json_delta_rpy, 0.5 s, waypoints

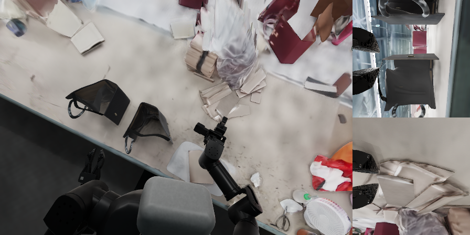R 600 -97 28, 81 -6 -58, 58 -4 81, 19. L 119 439 152, 97 25 0, -25 97 0, 27. Camera 159 17 1117, 29 13 -95, 43 -91 0

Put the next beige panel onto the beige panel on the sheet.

{"right": {"position": {"x": 0.0, "y": -0.1, "z": -12.8}, "rotation": {"roll": 0.2, "pitch": 0.1, "yaw": 0.2}, "grip": 0.21}, "left": {"position": {"x": 0.1, "y": -0.1, "z": 0.1}, "rotation": {"roll": 0.1, "pitch": 0.0, "yaw": 0.0}}}
